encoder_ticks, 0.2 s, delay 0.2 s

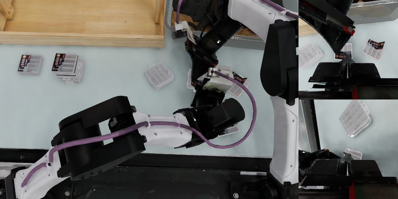R joints 14 137 107 -79 -43 -72, 340 -125 39, -40 60 -69, 86 -2 -51, 0. L joints -70 137 85 17 -55 -27, 309 -158 28, 93 -15 -32, -18 -98 -5, 0. Camera 0 -1 708, 36 1 -93, 1 -100 -1
2207,3607,3270,1145,1558,1232,0,1249,3603,3012,2238,1419,1742,0

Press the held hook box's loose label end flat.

2217,3610,3285,1152,1562,1249,0,1249,3615,2990,2236,1445,1744,0
